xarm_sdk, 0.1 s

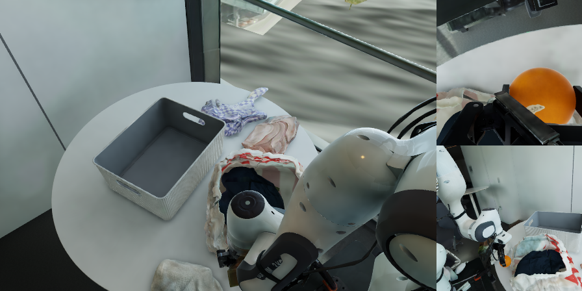R 316 102 60, -1 -4 -100, 36 93 -4, 72. Camera 60 336 969, 56 -33 -76, -51 -86 0
arm.set_servo_cartesian([315.7, 102.2, 59.9, -177.6, 0.3, 159.1])
arm.set_gripper_position(699)

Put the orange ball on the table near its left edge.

arm.set_servo_cartesian([342.5, 132.5, 108.3, -180.1, 0.6, 158.1])
arm.set_gripper_position(308)
